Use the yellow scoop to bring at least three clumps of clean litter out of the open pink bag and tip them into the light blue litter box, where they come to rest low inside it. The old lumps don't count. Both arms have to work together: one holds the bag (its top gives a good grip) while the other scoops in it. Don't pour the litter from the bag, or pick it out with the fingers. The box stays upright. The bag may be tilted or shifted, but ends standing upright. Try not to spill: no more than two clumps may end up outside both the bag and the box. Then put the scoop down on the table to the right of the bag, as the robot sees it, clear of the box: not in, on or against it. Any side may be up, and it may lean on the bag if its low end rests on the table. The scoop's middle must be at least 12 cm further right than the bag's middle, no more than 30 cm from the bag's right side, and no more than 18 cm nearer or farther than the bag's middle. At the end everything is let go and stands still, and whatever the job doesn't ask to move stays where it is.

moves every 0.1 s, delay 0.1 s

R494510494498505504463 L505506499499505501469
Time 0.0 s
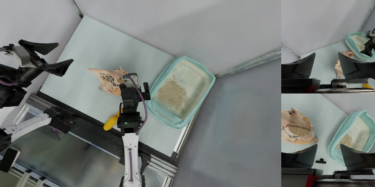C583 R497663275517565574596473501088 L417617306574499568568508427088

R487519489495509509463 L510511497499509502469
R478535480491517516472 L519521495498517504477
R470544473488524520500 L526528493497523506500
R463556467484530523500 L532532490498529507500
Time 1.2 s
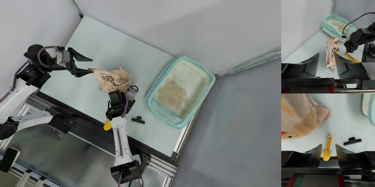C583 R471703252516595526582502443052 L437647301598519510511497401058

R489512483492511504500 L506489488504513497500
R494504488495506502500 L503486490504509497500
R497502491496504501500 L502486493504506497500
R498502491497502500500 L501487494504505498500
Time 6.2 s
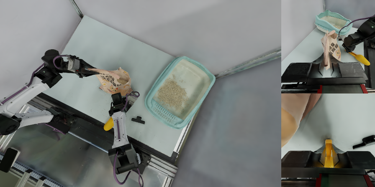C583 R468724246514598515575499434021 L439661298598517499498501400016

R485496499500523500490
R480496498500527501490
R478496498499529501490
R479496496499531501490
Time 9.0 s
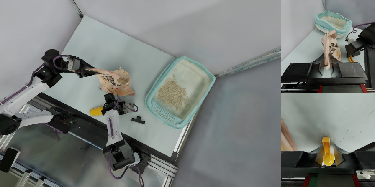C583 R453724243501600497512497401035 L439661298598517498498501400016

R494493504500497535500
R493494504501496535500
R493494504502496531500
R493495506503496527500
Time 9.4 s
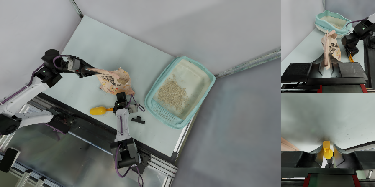C583 R454725242475596492511495401035 L439661298598517498498501400016

R493496509504496520500
R494496509505497513500
R497496510506497508493
R499496510507498505493
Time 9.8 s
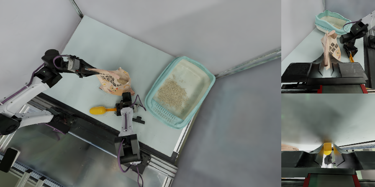C583 R452725241459590489514494401034 L439661298598517498498501400016

R500496510507499504490
R501496511507499503494
R501496511506499503491
R502497510506500502494
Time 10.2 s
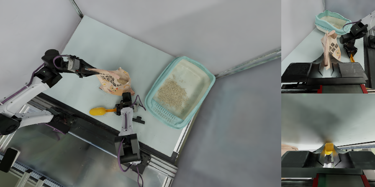C583 R452725241457590489515495401024 L439661298598517498498501400016

R502497508505500502478
R501497508504500502479
R500497505503500501480
R499498502501500501480
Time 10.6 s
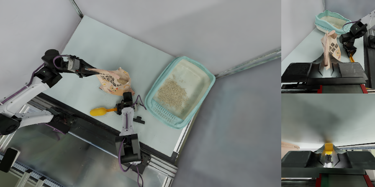C583 R452725243456590492515498401021 L439661298598517498498501400016

R499498502
R499498502
R499498502
R499498502
R499498502
R499498502
R499498502
R499498501
R499498501
R499498501
R499499501
R499499501
R499499501
R499499501
R499493501 L501501506497500500490
R499487501 L502503513494500501490
R499478502504500500490 L504505525489500501490
R499470503507500499490 L505507535485499502490
R499463507515499498490 L505511543481497503490
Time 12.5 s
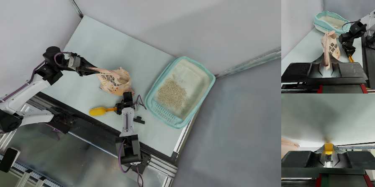C583 R452721244454589496516503401021 L441662302598517493494494400016

R498462508521498497490 L504515546479496504490
R499465509527496495490 L504519548478495505490
R499470509531496494490 L503523548477495505490
R500471513534495492490 L502527546477495506490
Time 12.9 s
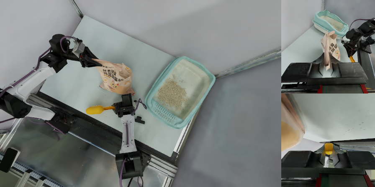C583 R451708248452587514517525405021 L443663312598517488492478403016

R501469517537495491490 L500529544478494506490
R505464522539495490490 L498529538481494506490
R508460524541495490490 L497529532483494507490
R512456525541494489490 L495525523488494506490
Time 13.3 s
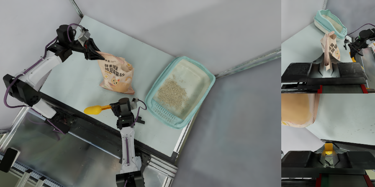C583 R451697251453578541524556420021 L445667323597516484492461408016

R515454525541494488490 L494522517491494506490
R520451526541494487490 L493520511494494505490
R525450525541494487490 L493519511494494505490
R530448523540494486490 L493518511495494505490
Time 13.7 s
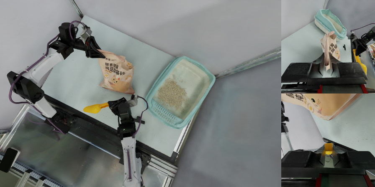C583 R453683256452561563535579450021 L445668325597516484492457410016

R531447520540492486490 L493519511495494505490
R530445516540491485490 L493515505498494504490
R529443514541491484490 L493510499501495503490
R530440511541491483490 L494504486507496502490
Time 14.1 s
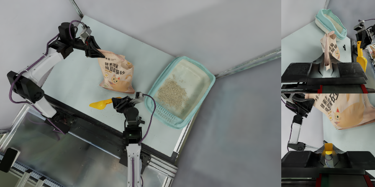C583 R463668261453540578547587484021 L444669326597517485494456411016

R530438509542492482490 L494497475513496501490
R532436506542493481490 L494493465517497501490
R531433505543494480490 L495490462520498500490
R531432504543496479490 L498490459522499499490
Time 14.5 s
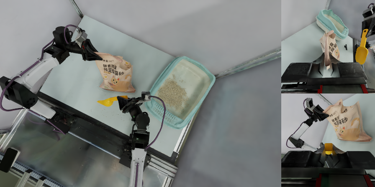C583 R474652263450516585560577520021 L441666319598518491497466406015

R530432503544497478490 L498490458523499498490
R528435501543499477490 L498491458523499498490
R527438500543500477490 L498492459523499498490
R525441499542501476490 L496495468520500498490
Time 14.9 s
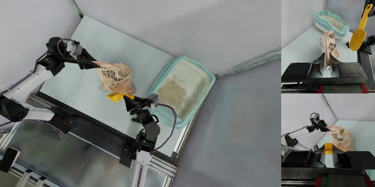C583 R483640264448497586570556544021 L440663307598517493496483402015

R524444499542502476490 L494495478518502498490
R521455502538504477490 L491497493513506498490
R518466505534505479490 L489497503510509499490
R511482508525505485490 L487497509508511499490
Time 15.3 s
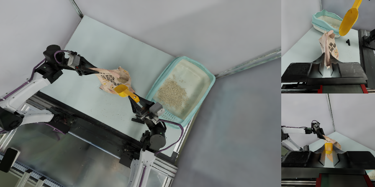C583 R489627263444479580578521559021 L439662299598517490491494401015

R507494510519505490490 L486497513507512499490
R503506513512504496490 L486497513507510499490
R502517515507504499490 L486496513507508499490
R501521515503504502490 L488496512507506499490
